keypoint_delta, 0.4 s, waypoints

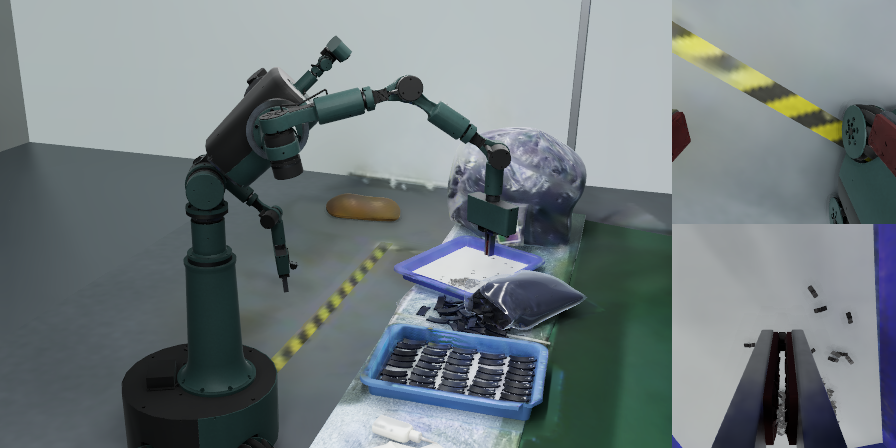R 411 791 1959, 0 100 0, 54 0 -84, 2. L -188 1198 2647, 10 99 2, 14 1 -99, 86. Base. Camera 864, 0 34 94, 100 0 0

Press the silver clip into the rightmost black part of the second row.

R500458501501500496496501503 L500500500499500500499500500 B500500500
